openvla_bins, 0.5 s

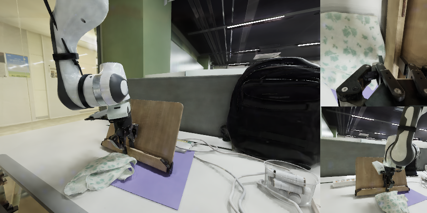R -135 180 552, 10 95 30, 55 -30 78, 36. Camera 303, 2 -99 -13

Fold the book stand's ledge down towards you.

128 128 128 128 128 128 105
